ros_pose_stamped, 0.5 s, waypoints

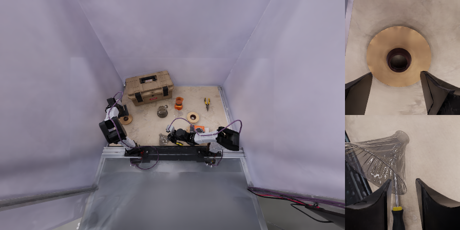R 123 39 59, 33 80 -50, 91 -41 -6, 34. L 312 461 74, 42 15 -90, 33 -94 0, 69. Camera -162 16 961, 48 -1 -88, 0 -100 1
right_pose: {position: {x: 0.1230, y: 0.0388, z: 0.0595}, orientation: {x: -0.736, y: -0.458, z: -0.405, w: 0.292}}
right_gripper: {position: 0.0343}
left_pose: {position: {x: 0.3125, y: 0.4611, z: 0.0740}, orientation: {x: -0.960, y: -0.164, z: -0.225, w: 0.040}}
left_gripper: {position: 0.0685}

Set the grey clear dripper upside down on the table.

right_pose: {position: {x: 0.1230, y: 0.0386, z: 0.0590}, orientation: {x: -0.738, y: -0.456, z: -0.402, w: 0.292}}
right_gripper: {position: 0.0000}
left_pose: {position: {x: 0.3120, y: 0.4604, z: 0.0735}, orientation: {x: -0.960, y: -0.163, z: -0.223, w: 0.036}}
left_gripper: {position: 0.0695}
